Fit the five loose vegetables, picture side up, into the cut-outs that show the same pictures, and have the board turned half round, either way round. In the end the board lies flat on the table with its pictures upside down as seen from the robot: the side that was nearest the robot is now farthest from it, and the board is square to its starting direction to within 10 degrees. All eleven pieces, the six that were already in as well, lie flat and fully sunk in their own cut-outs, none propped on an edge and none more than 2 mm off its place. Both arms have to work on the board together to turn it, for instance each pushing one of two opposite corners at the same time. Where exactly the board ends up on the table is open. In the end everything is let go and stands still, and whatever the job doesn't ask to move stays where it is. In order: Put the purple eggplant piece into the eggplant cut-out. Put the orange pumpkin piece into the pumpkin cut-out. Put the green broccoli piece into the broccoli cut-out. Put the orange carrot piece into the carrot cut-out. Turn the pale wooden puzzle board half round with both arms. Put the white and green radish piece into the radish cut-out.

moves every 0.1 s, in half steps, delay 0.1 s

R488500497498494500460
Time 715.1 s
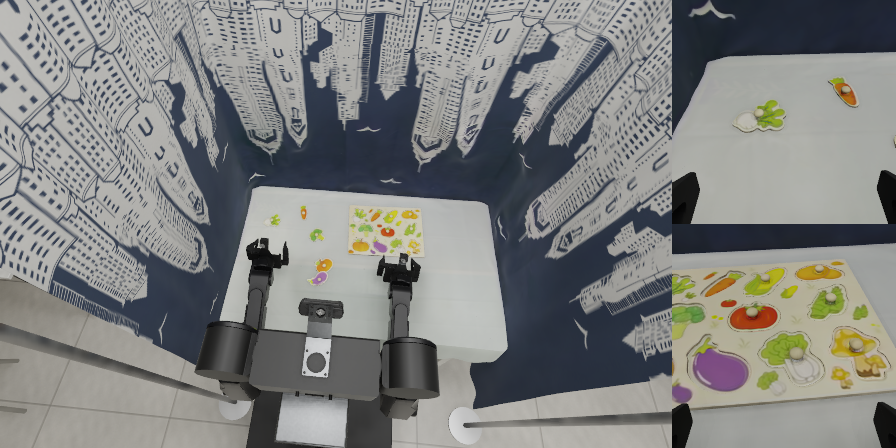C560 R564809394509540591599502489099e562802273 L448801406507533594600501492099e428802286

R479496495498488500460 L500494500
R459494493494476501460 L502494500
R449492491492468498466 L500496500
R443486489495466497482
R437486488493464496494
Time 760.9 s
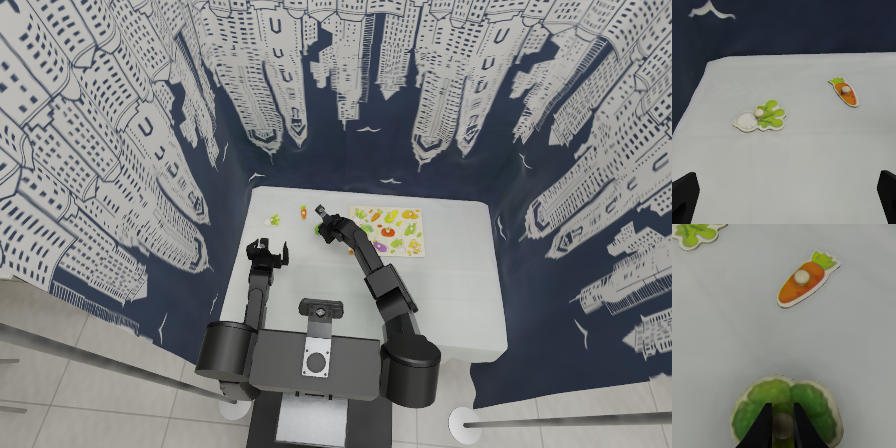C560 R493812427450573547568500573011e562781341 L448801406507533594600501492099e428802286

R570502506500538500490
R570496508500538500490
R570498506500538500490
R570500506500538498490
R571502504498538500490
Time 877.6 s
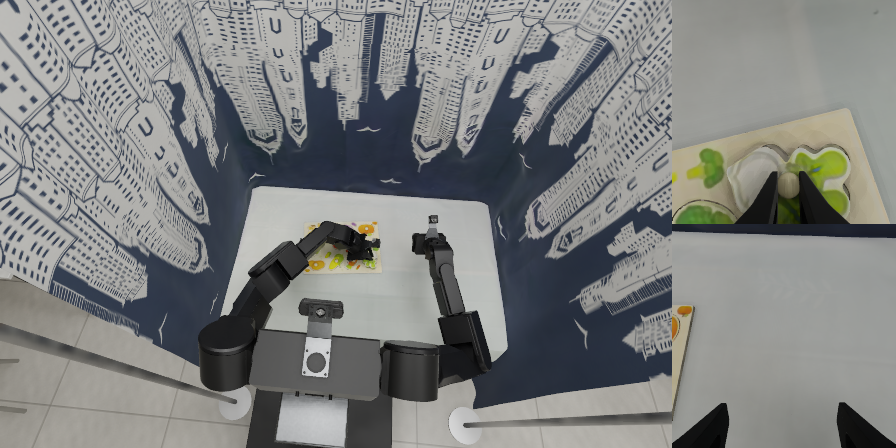C560 R583793407490571570600508506059e610775300 L541817396565575488480502402011e448768364

L503512495
L502514492
L502514492
L500512492
L500508492
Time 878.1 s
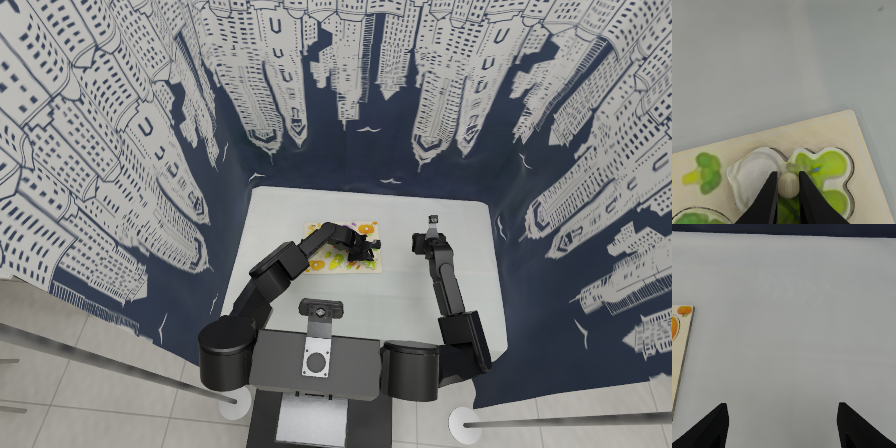C560 R583793407490571570600508506059e610775300 L542818396565575488479502402011e449768363

L499508494
L499508494
L499508494
L499508494
L497508493
L499506494
L497506493
L499506494
L499506494
L499504496
L498504498
L498504498
L498504498
L498504498
L498504498
L498504498
L498504498
L498504498
L498504498
L498504498
L494496499498502500500
L492490500498504500500
L493494503
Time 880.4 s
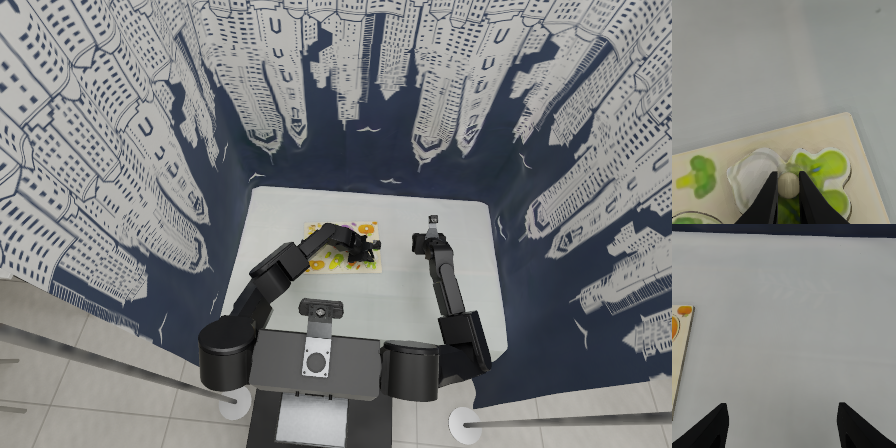C560 R583793407490571570600508506059e610775300 L542819395566574487479501402011e449769363

L496498507
L498502508
L499506506
L497506505
L497504505
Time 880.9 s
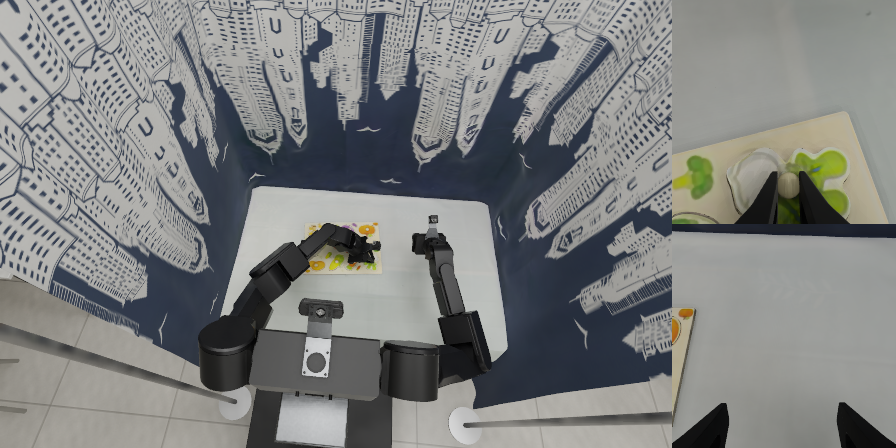C560 R583793407490571570600508506059e610775300 L543819394567573485478501402011e449769363

L495504505
L497504505
L497504505
L495504505
L495504505
L497504503
L495504505
L495504503
L497504503
L497504503
L495504503
L495496505
L492488506502502502500
L495492505
L497498505
L497502503
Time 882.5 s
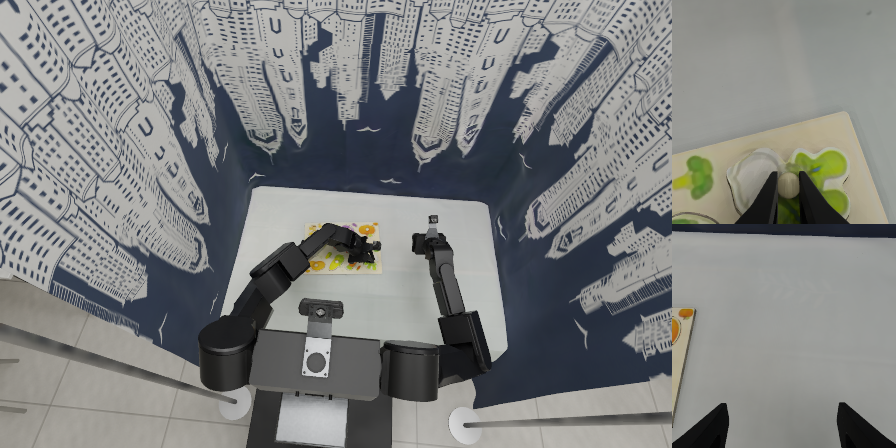C560 R583793407490571570600508506059e610775300 L543819394566574485478501402011e449769363

L497506503
L497506503
L495506503
L495506503
L495504503
